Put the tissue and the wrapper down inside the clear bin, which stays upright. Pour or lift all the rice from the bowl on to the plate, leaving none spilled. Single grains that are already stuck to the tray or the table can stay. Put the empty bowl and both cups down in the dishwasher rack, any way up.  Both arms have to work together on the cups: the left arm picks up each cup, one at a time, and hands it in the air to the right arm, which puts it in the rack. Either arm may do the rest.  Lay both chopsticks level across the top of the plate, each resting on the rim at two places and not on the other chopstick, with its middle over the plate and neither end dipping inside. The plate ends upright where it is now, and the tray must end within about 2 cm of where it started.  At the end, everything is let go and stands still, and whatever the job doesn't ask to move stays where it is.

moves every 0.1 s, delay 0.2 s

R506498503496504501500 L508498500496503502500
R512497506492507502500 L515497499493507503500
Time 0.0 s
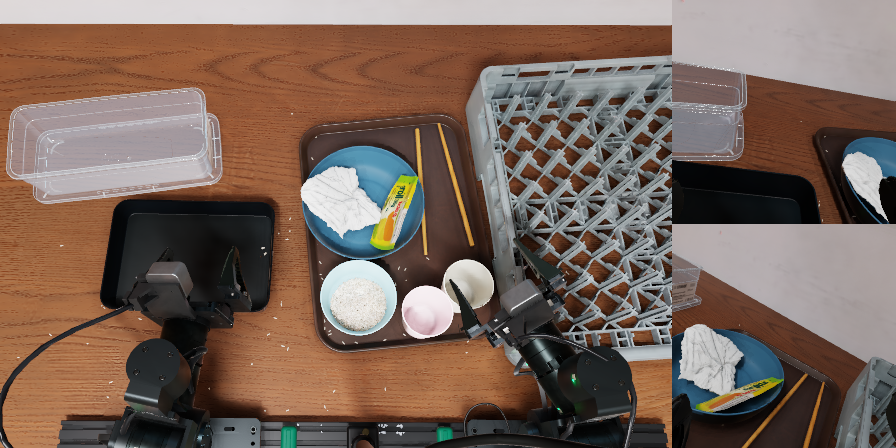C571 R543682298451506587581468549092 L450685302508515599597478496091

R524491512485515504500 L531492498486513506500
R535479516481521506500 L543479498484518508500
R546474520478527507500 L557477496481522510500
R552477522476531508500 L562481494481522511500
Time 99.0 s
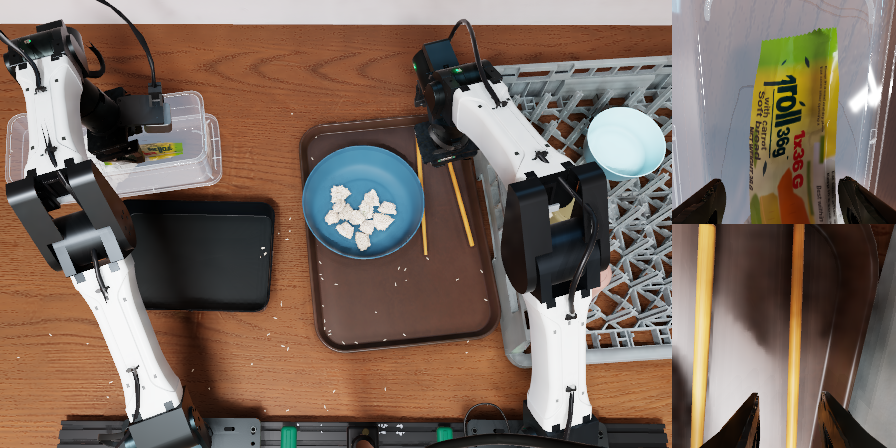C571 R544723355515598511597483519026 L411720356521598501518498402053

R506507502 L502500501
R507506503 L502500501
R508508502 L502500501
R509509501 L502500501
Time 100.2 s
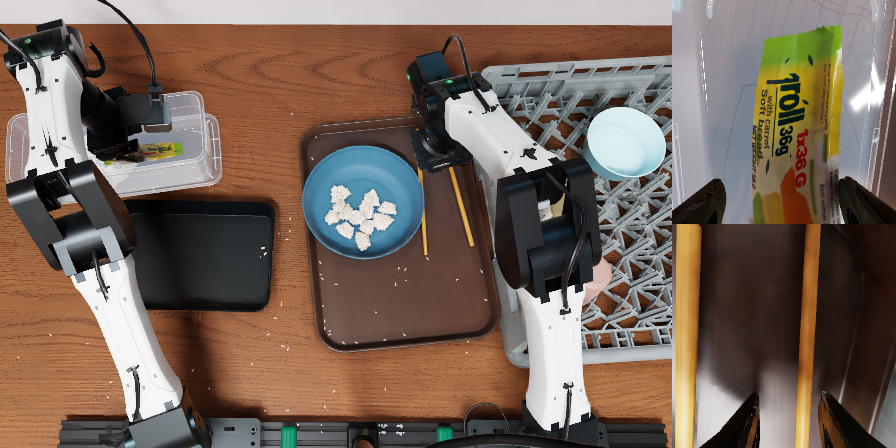C571 R544730356517598512596481518026 L411720357520598502518498402053

hold
R501499500
R503498500
R503498500
R503497500
R503496500
R503495500
R503494500
R503494500
R503494500500501500474 L500489499502500500500
R503495501500501500474 L501478498503500500500
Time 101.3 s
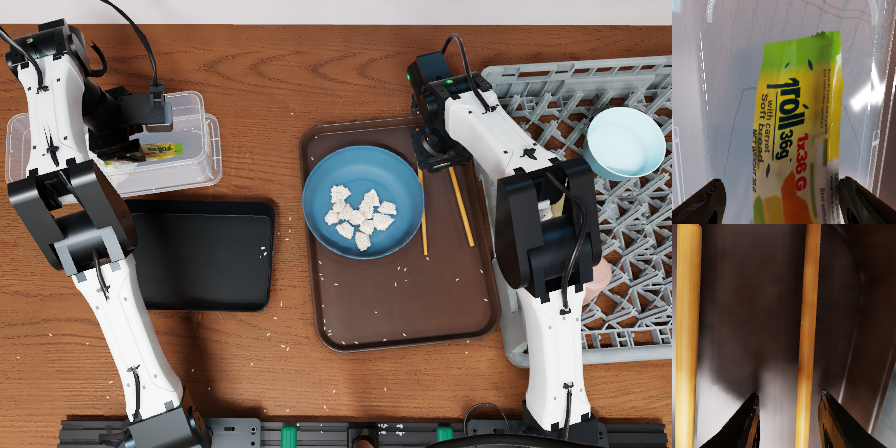C571 R544730356517598512596481519026 L411720357520598502517498402053

R500497501500502501494 L501465495505500500500
R497499501 L502450493507500501500
R497497501 L502432490511500501500
R497496501 L502423488513499501500
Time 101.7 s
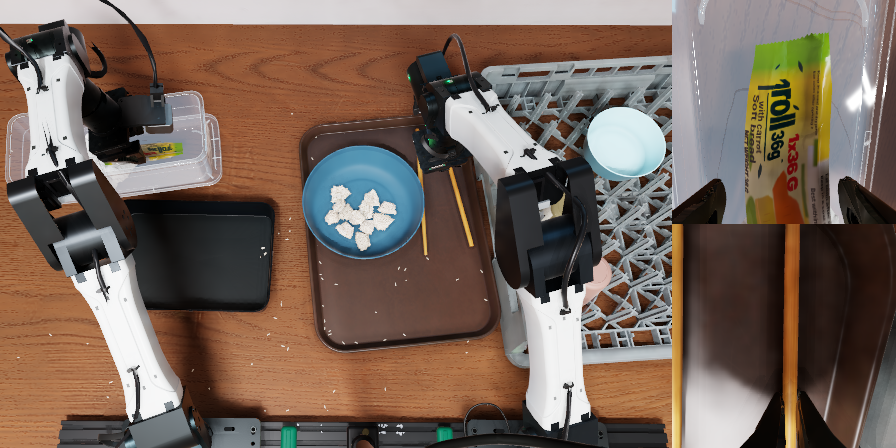C571 R545730356520597512596478518005 L412718356521598501517497402053

R496477505502501503496 L505428484514495500500
R494459509505500504496 L507438481514490498500
R491444511507500504496 L511456476514481493500
R488432511508499505496 L514468471513474489500
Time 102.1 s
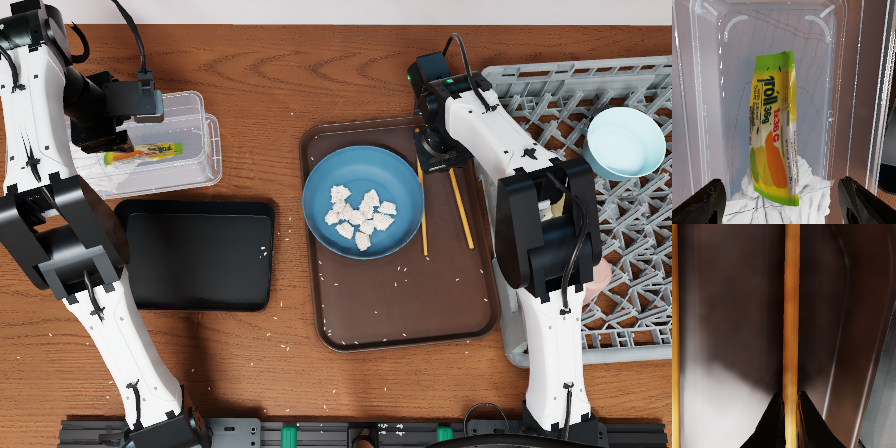C571 R545729355520597510596478517005 L414699351518598511519507402053

R479429507509500505496 L520475464512466482500
R470429505511502506496 L525477461513461478500
R456442498511504506496 L529478460513459473500
R446456492510506507496 L531477459513458469500
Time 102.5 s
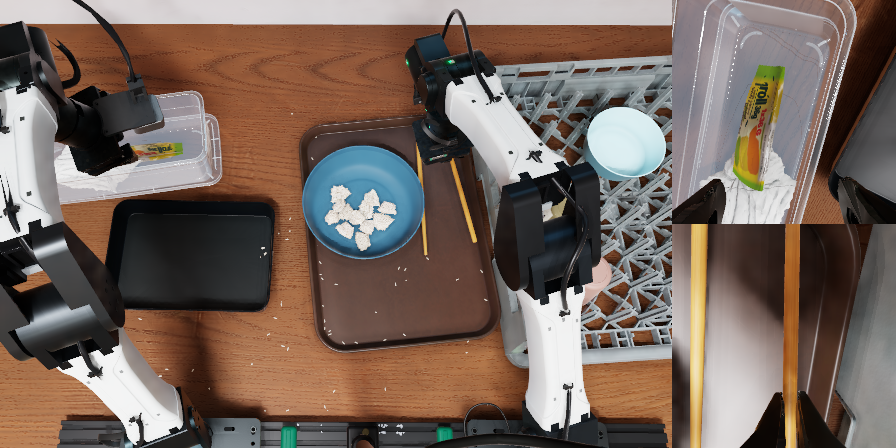C571 R543718354521597509596478518005 L418692342519594529543519412053

R441469487508509506496 L529479462512461467500
R440475486507511506496 L528481464510464465500
R440477487508512507496 L522484474507472470500
R442485486507513506496 L517487482505479476500
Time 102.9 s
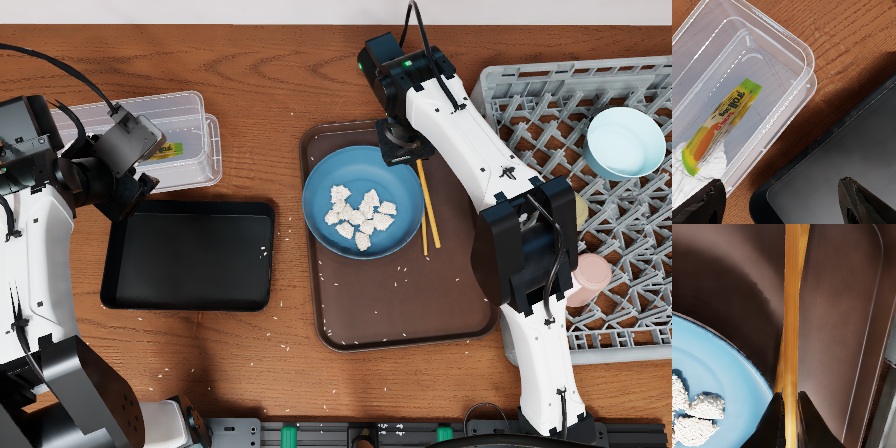C571 R526710349519597512597479515005 L427688330523582552578516440053

R449493486505512505496 L510491491503488484500
R454497490504511504496 L505493495502493490500
R470506497502510503496 L502494498502497494500
R482514504501508502496 L501494498503498496500
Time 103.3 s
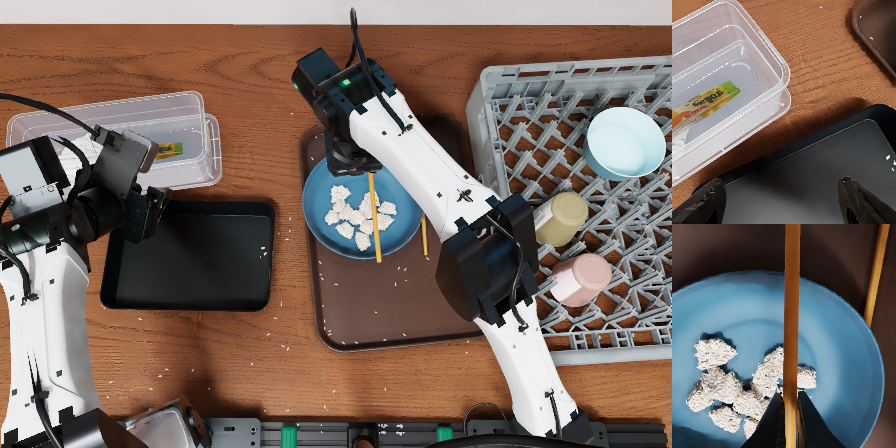C571 R507707343517597515598482506005 L431685325527575561591501458053

R494517507499506500496 L501494498504499498500
R499516507498504500496 L500493498504500498500
R501509507498502499497 L500492498504500499500
R503503506497502499497 L500492499504500499500
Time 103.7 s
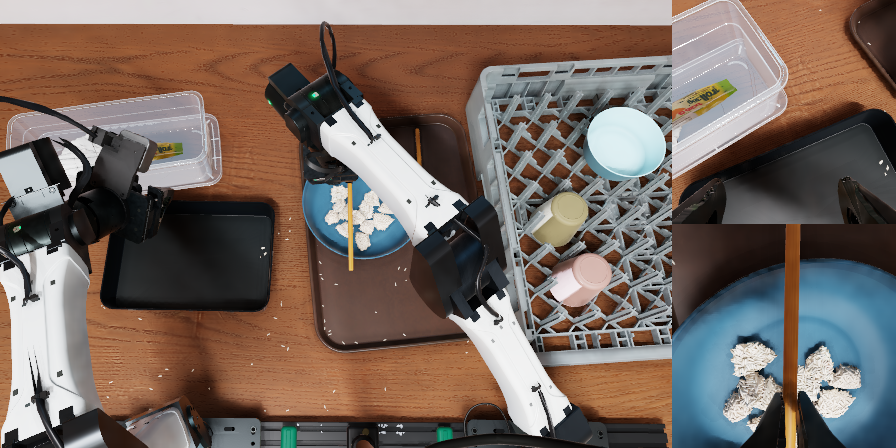C571 R501714342519597513598481500005 L432686325528574561592498461053

R501497506 L500492499503500499500
R499496507 L500492499503500499500
R499494505502501503497 L500492499504500499500
R501495504 L500492499504501499500
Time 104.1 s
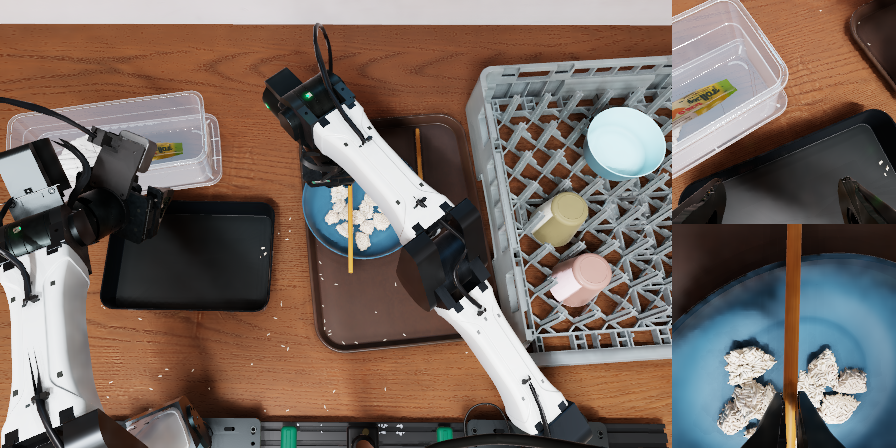C571 R501717342522597508598478501004 L432686324528574561592498461053

R502495501 L500492499503501499500
R502495501 L500492499504501499500
R502495501 L500492499504500499500
R502495501 L500493499503500499500
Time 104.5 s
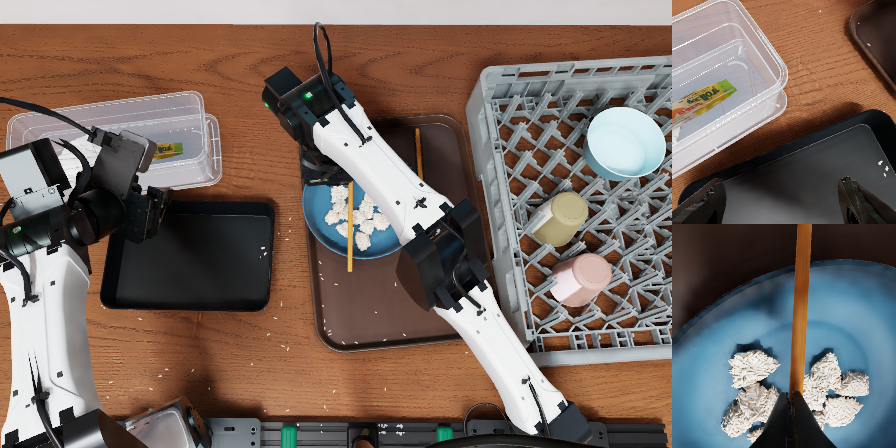C571 R500717342521597509598478501000 L432686324528574561592498461053

R502495501 L500493499503500499500
R503495501 L500493499503501499500
R502495501 L500493499504501499500
R502495501 L500492499504501499500
R502495501 L500493499503500499500
R502495501 L500493499503500500500
R502495501 L500493499503500500500
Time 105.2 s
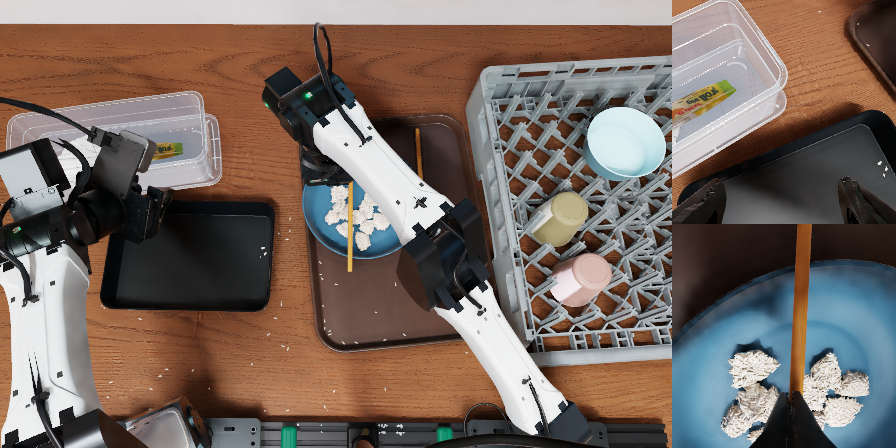C571 R500717342521597509598479501000 L432686324528574561592498461053

R502495501 L500493499503500500500
R503495501 L500493499504500500500
R502495501 L500493499503501500500
R502495501 L500494499
R502495501 L500495499
R502495502 L500495499
R502495501 L500495499
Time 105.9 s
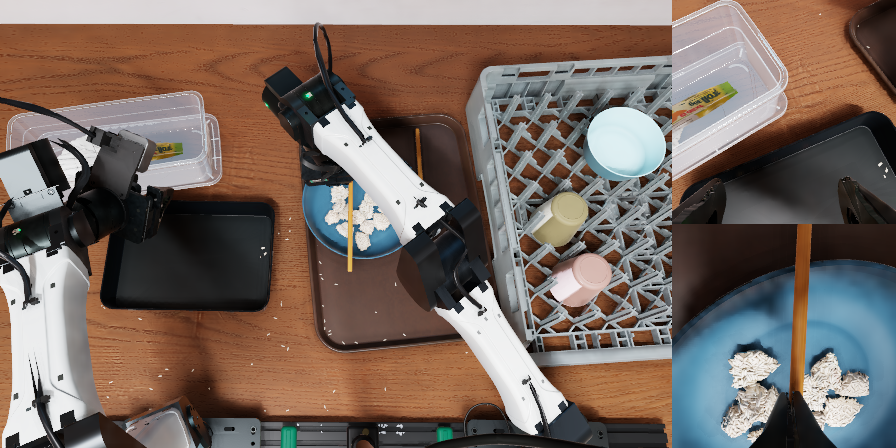C571 R500717342521597509598479501000 L432685324528574562592498461053

R502494501 L500495499
R502495501 L500495499
R502495501 L500495499
R502495501 L500496499
R502495501 L500497500
R502495501
R502495501
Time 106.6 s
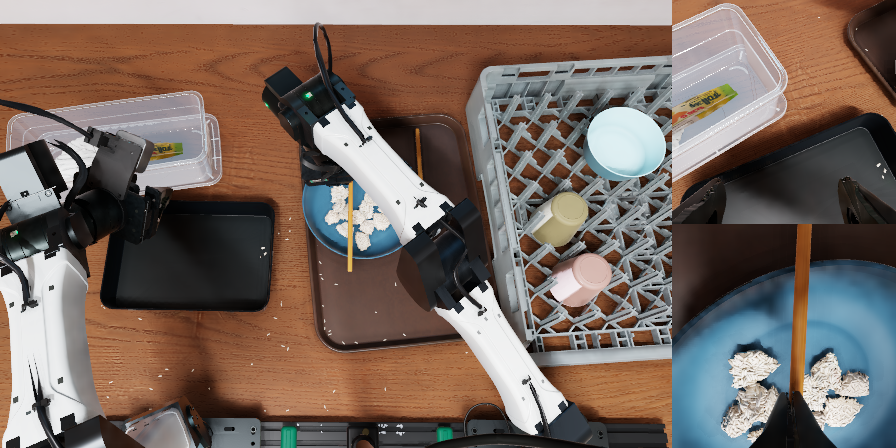C571 R500717342521597509598479501000 L432684324528573562592498461053

R502495501
R502486501502501502500
R502477501504501503500
R502466501507501505500
R503455502510501506500
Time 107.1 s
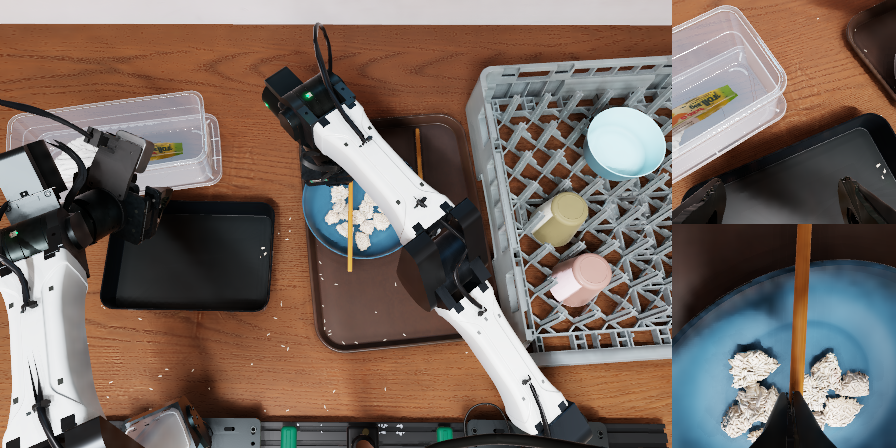C571 R500717342521597509598479500000 L432684324529573563592498460053

R514448508509501510500
R523445514508501513500
R540455521503500515500
R555468528499499516500
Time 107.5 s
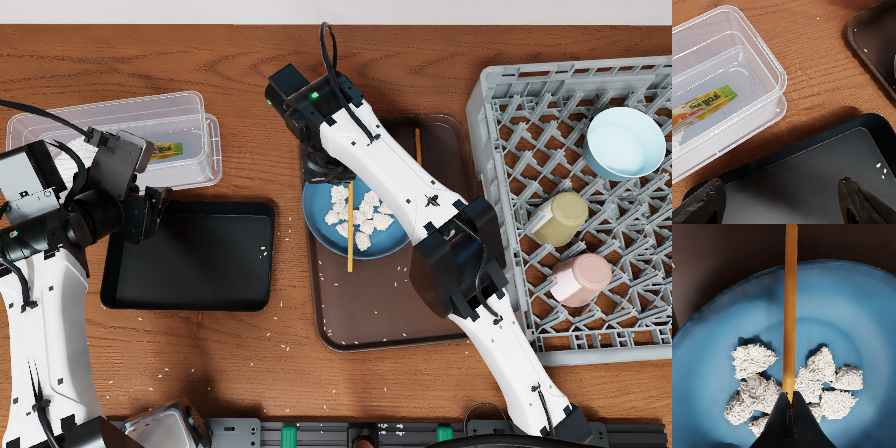C571 R501711343517598514599483499000 L432684324529573563592498460053

R562485532494497516500
R561495531492494517500
R546504527494492516500
R534515525496492515500
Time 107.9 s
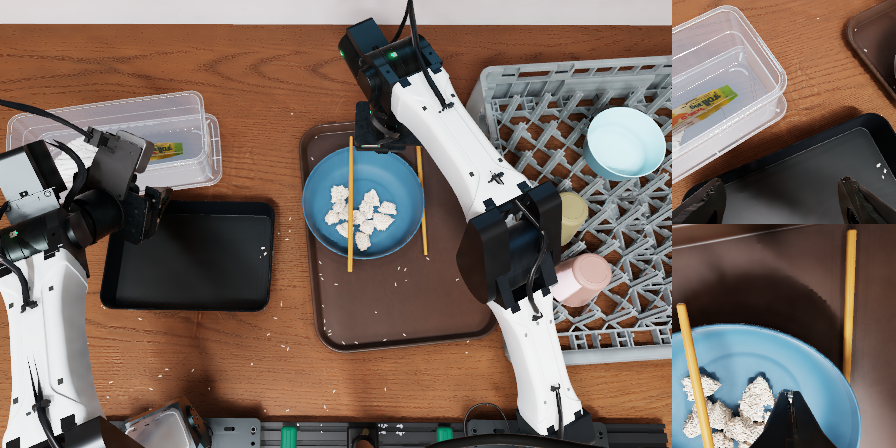C571 R520706352505599511600496494000 L432684324529573563592498460053

R519528516497492511500
R510533511498493508500
R504525503498494505500
R501520500498495504500
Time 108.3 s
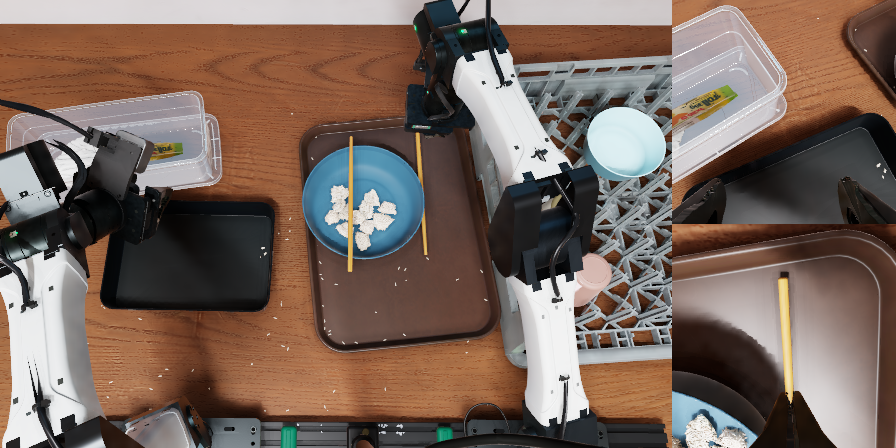C571 R533713361494600507600507496000 L432684324529573563592498460053

R501510500499497503500
R502503500499498503500
R502500500
R502500501
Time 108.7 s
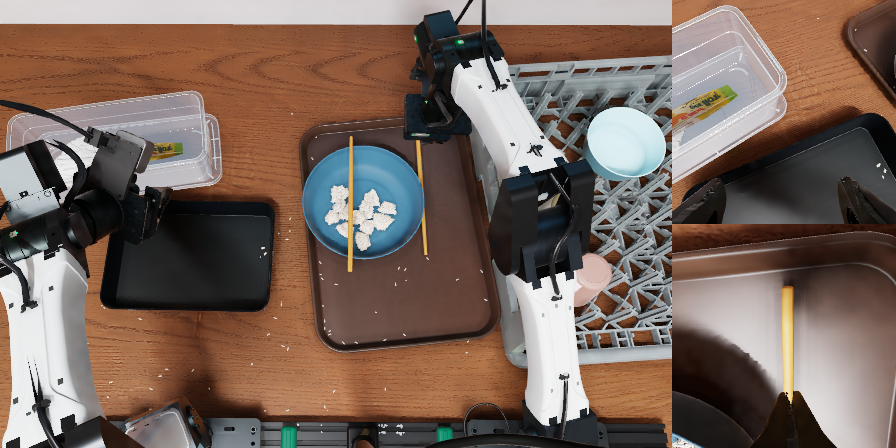C571 R533719361492599506600508500000 L432684324529573563592498460053

R502500501
R502500501
R502499501
R502499501
R502499501
R503502501499498502527
R503505502499498502527
R503507502500498502516
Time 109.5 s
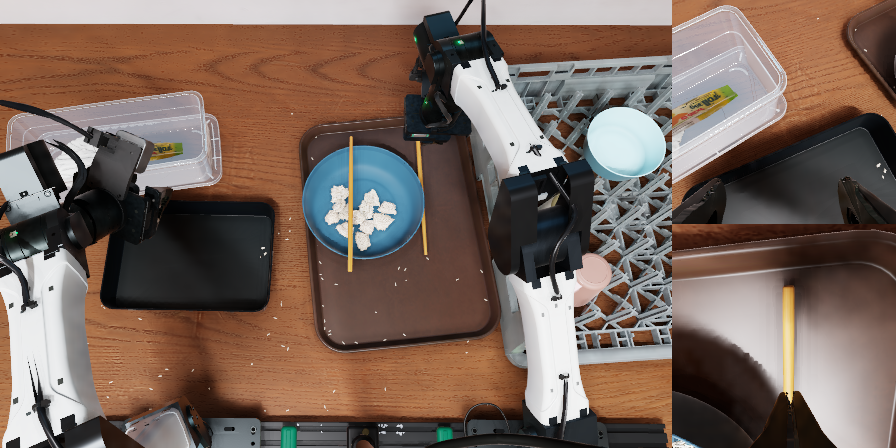C571 R533720361491599505600509500006 L432684324529573563592498460053

R503507503500498502500
R503506501500498502500
R503506501499498502500
R502508500499498502500
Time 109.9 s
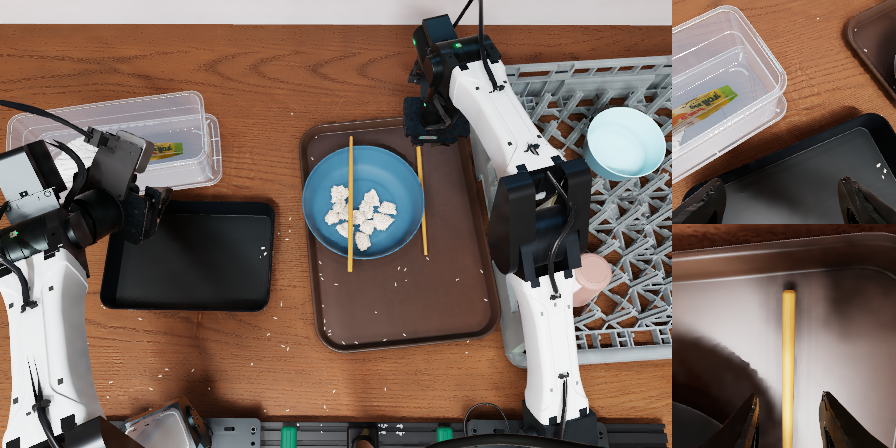C571 R533722361491599506600509501027 L432684324529573563592498460053

R501507500
R501509500
R500509500
R500509500
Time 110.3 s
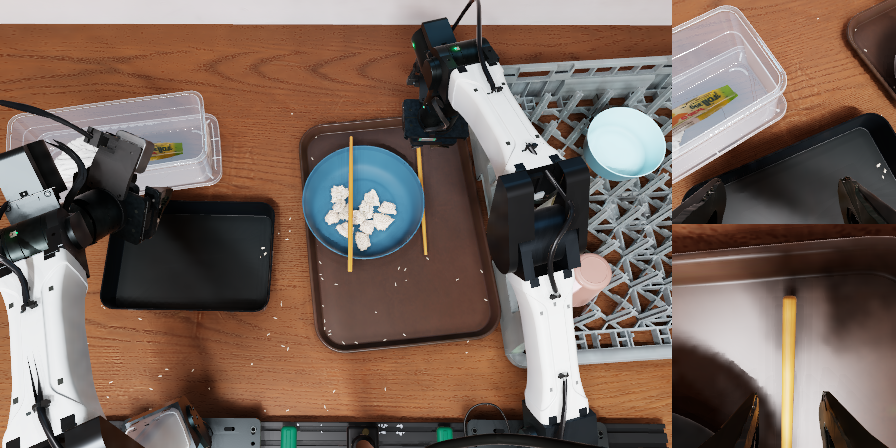C571 R533724361491599506600509502027 L432684324529573563592498460053

R499509499
R499510499
R499509499
R499510499
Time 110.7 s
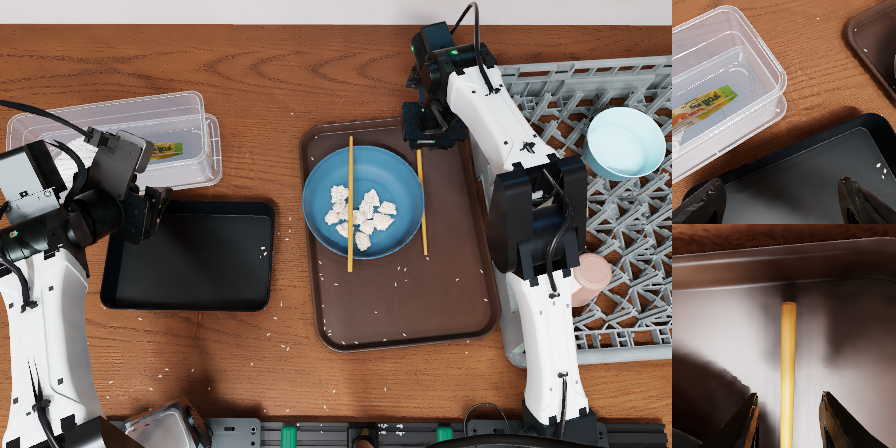C571 R533726362491599506600509502027 L432684324529573563592498460053

R499510498
R500509498
R500509498
R500509499
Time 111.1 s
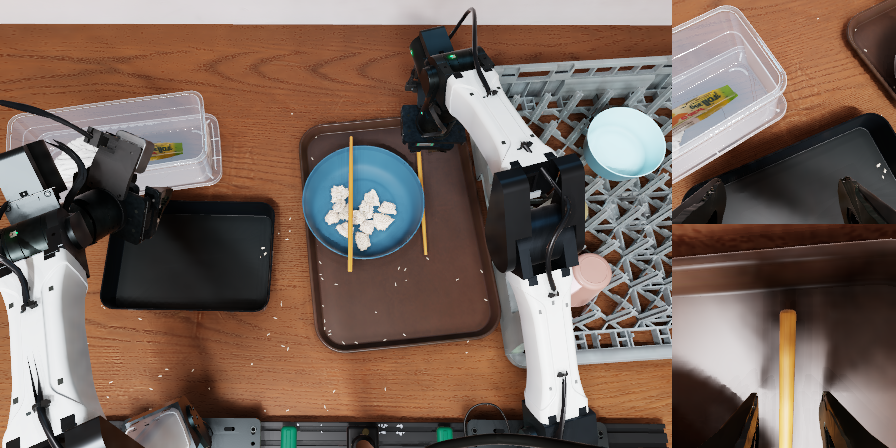C571 R533729362491599506600509502027 L432684324529573563592498460053

R500509499
R500510499
R500500500500500500500
hold
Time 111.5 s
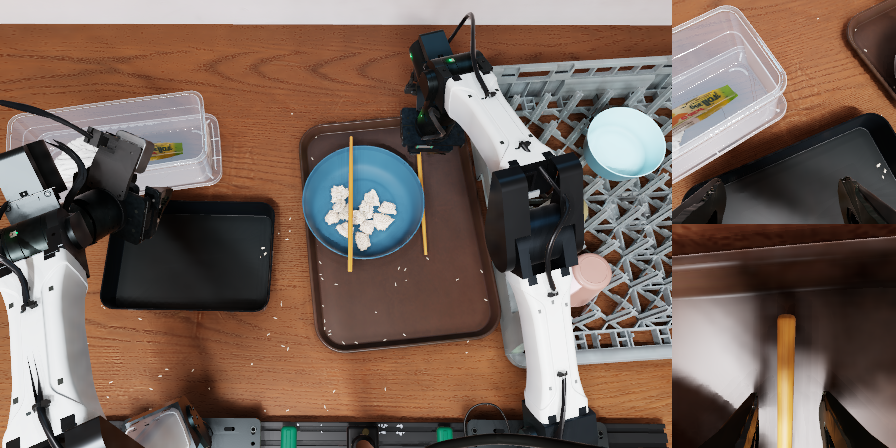C571 R533731362491599506600509502027 L432684324529573563592498460053

R500499500
R500498500
R499497500
R499496499
R499495500
R500495500
R499493500
R499494500
R500494502501499501473
R501494502501499502473
R502494502500499503493
R503495503500499503495
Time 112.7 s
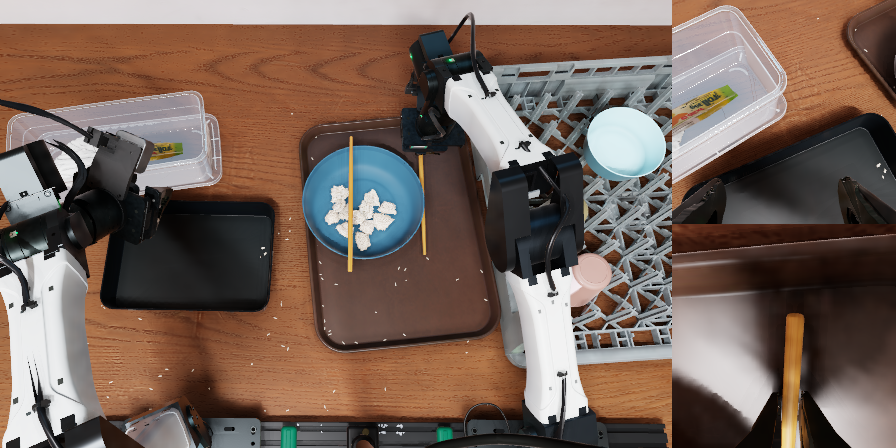C571 R533731362492599506600508502007 L432684324529573563592498460053

R502491504500499503495
R500489504500498504495
R501471508504498504495
R503454512507498505495
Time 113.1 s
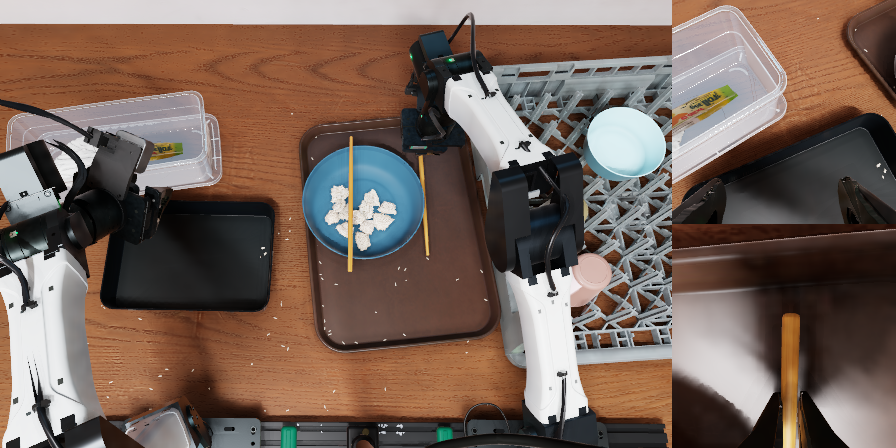C571 R533731361492600505600508502007 L432684324529573563592498460053

R505439511507499505495
R505426512508499505495
R493424507510500504495
R480428502511500503495
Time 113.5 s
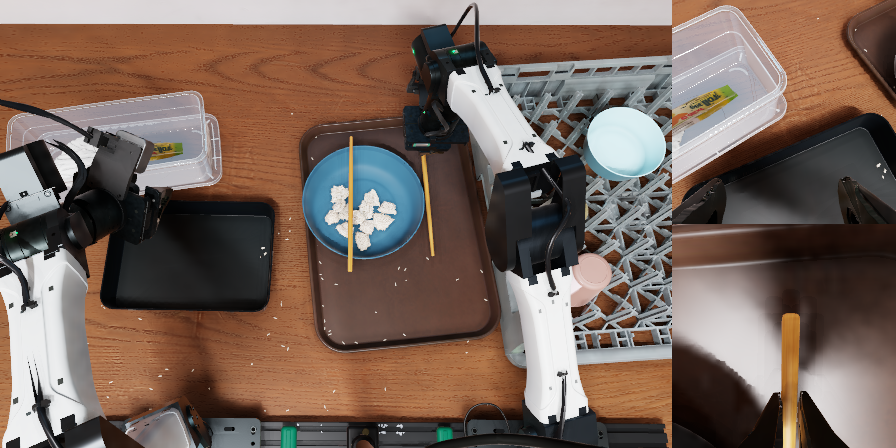C571 R534725359492600501600508503007 L432684324529573563592498460053

R466443489508500502495
R451452481508500501495
R448461480507501502495
R455468480506503502495
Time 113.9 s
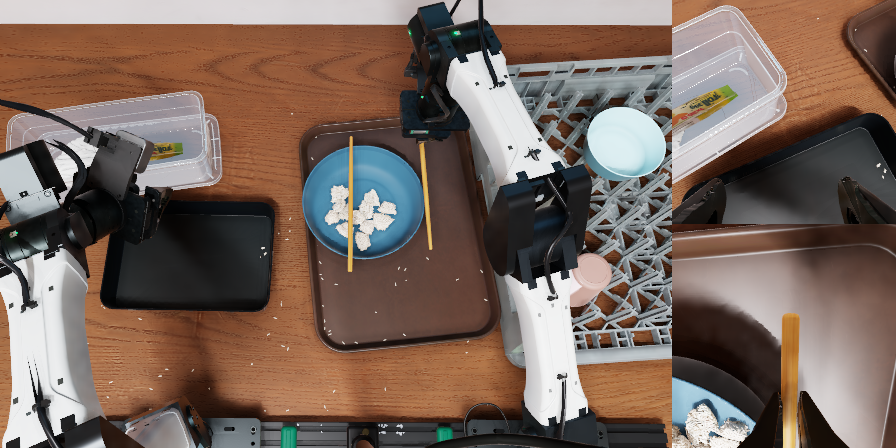C571 R528713357492600503600508503007 L432684324529573563592498460053

R473489489504504501495
R485506497502504500495
R496509501501504500495
R499510503
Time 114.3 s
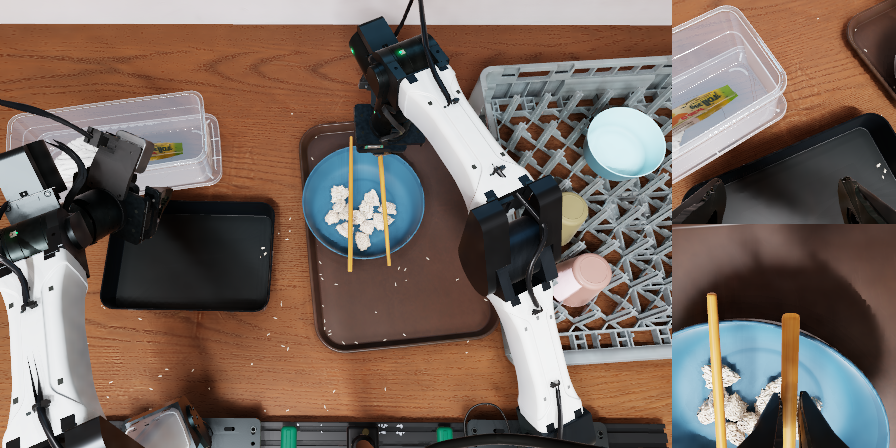C571 R513711351492600505600508505007 L432684324529573563592498460053

R500510501
R501507500500501501495
R501503499
hold
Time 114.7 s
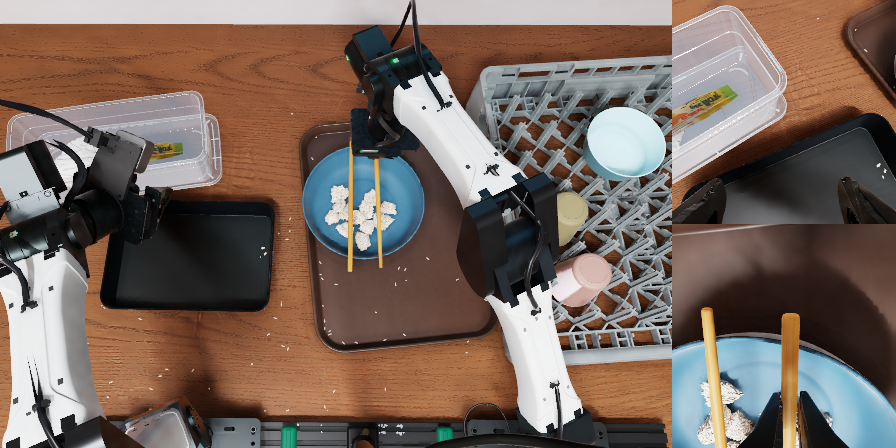C571 R512715352492599506600508502007 L432684324529573563592498460053

R500495500
R499493502
R500493502
R499493502
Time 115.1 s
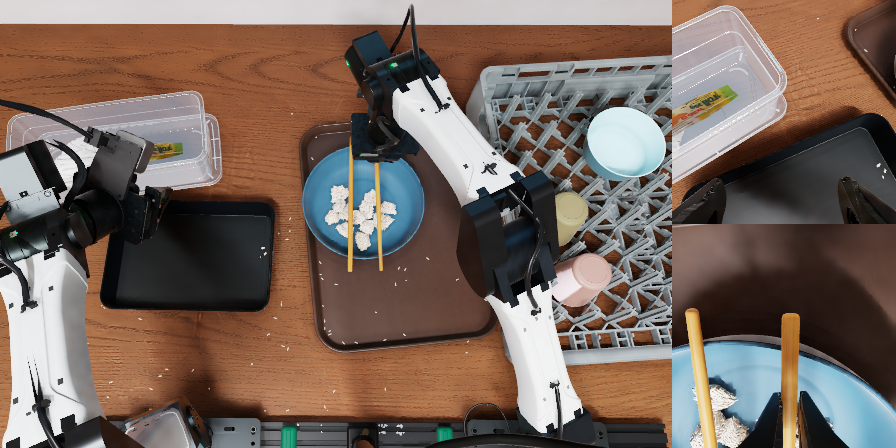C571 R512717351492600505600508502007 L432684324529573563592498460053

R500493502
R500493502
R499493502501500501517
R500493502501500501517
R499493502501500501512
R499492502
R499492502
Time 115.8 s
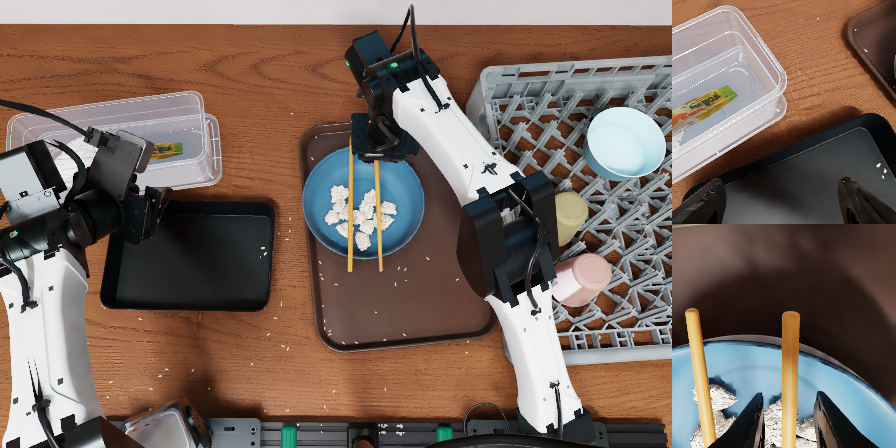C571 R512717351492600505600508502022 L432684324529573563592498460053

R499493502
R499492503
R499491503
R499482504502500502500
R498473506503500503500
R498461508505499503500
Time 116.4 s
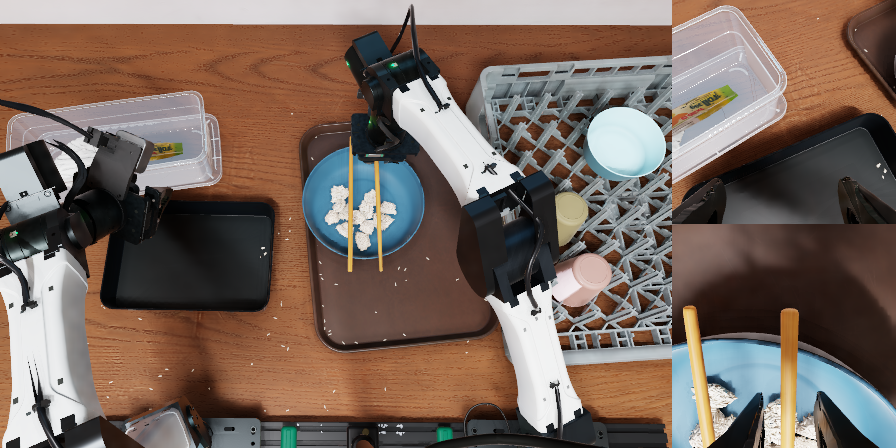C571 R512717351493600504600507502022 L432684324529573563592498460053

R500454507505499503500
R507452503507499503500
R513453501509498504500
R519459492512496504500
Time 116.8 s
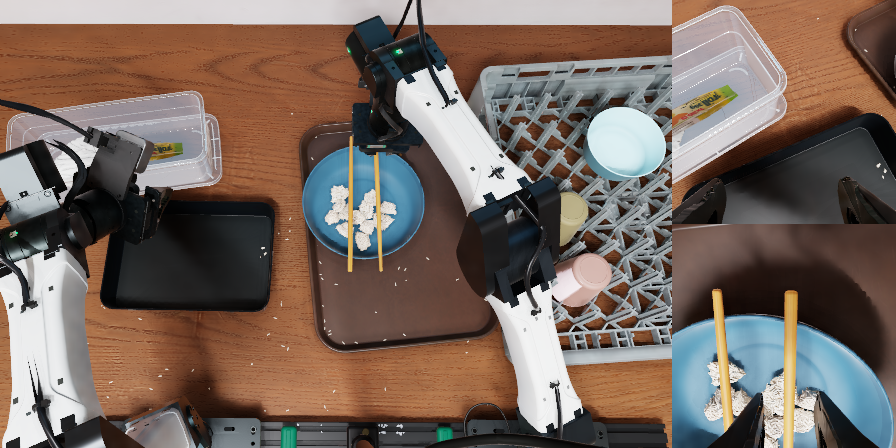C571 R512708350492600505600507502022 L432684324529573563592498460053

R523456488516495505500
R532456480519493504500
R538461475520492503500
R544467467521490500500
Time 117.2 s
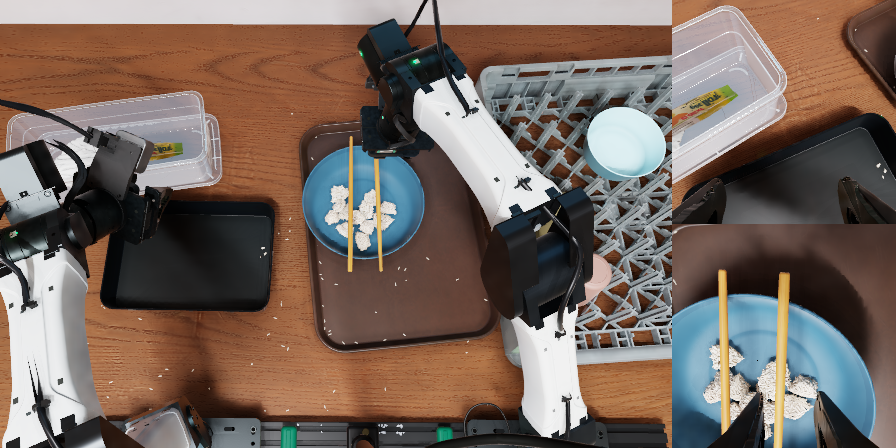C571 R516703347488598515599511506022 L432684324529573563592498460053

R547470463523489499500
R548472461524489497500
R547472462525489496500
R537477471520491495500
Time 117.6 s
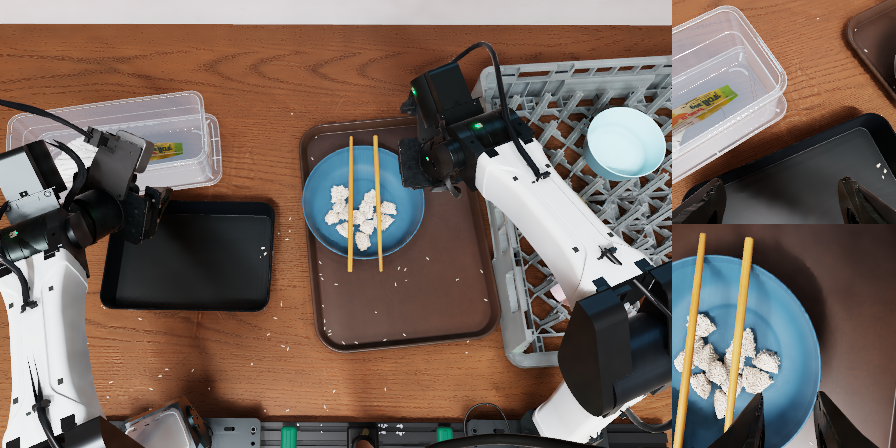C571 R528697336484592535598511517022 L432684324529573563592498460053

R528483479515492495500
R516488491509495496500
R511491496505497497500
R507490500505498499500
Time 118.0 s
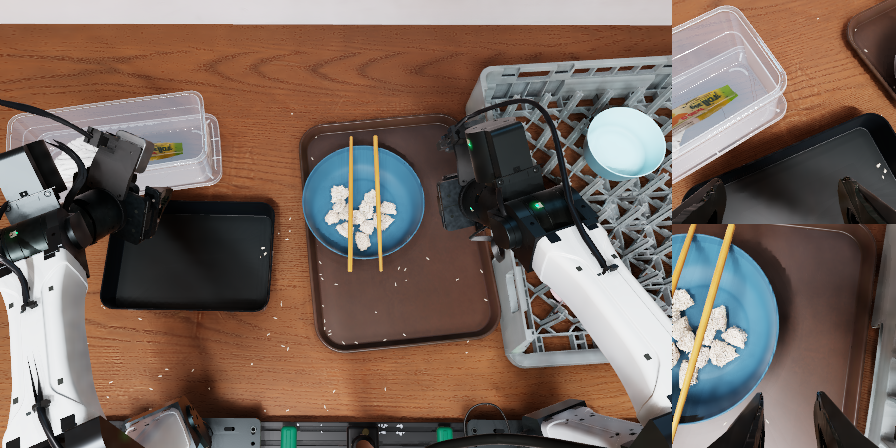C571 R538693327483585550596504526022 L432684324529573563592498460053

R506489500504499500500
R506488500504499500500
R505487501504500500500
R505487501504500500500
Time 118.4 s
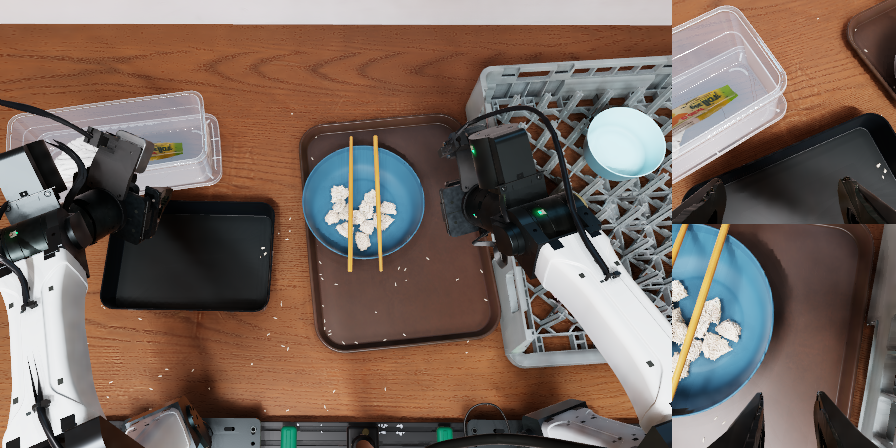C571 R539694326483585550596502528022 L432684324529573563592498460053

R505487501504500501500
R505487501504500501500
R505487501504500501500
R505487501504500501500
R505487501504500501500
R503489500504499501500
R502493500
R501498500
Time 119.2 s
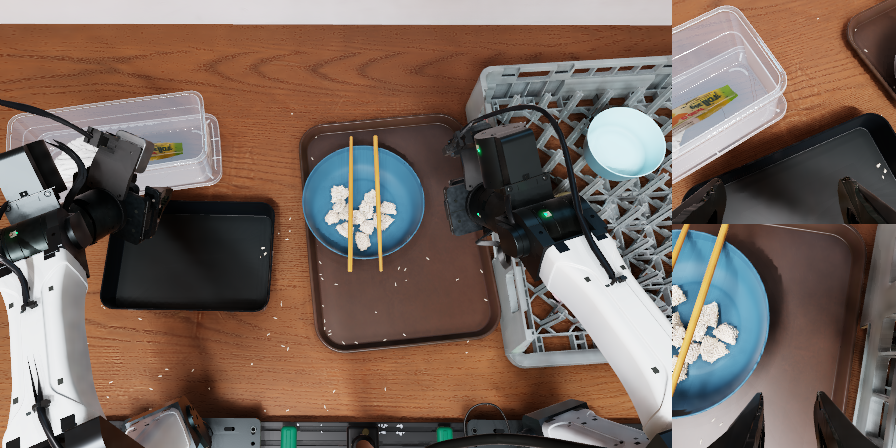C571 R540691326483583553596502528022 L432684324529573563592498460053

hold
hold
hold
hold
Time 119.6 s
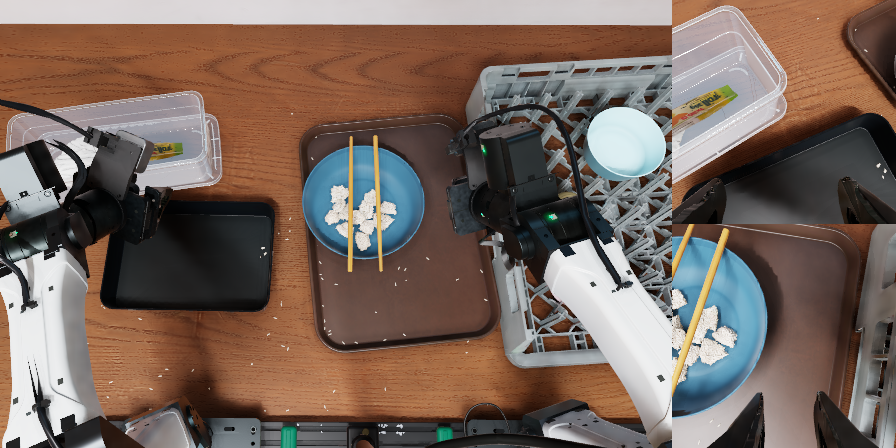C571 R540690326483583554596501528022 L432684324529573563592498460053

hold
hold
hold
hold
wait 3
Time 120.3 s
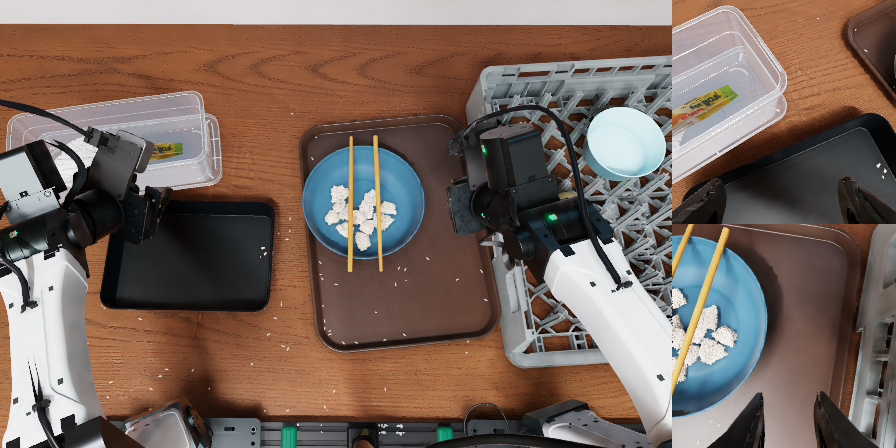C571 R540690326483583554596501528022 L432684324529573563592498460053

hold
hold
hold
hold
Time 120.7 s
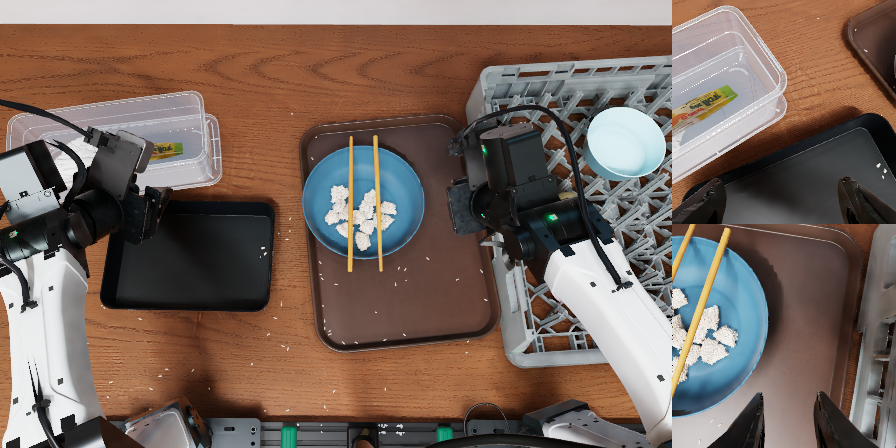C571 R540690326483583554596502529022 L432684324529573563592498460053

done
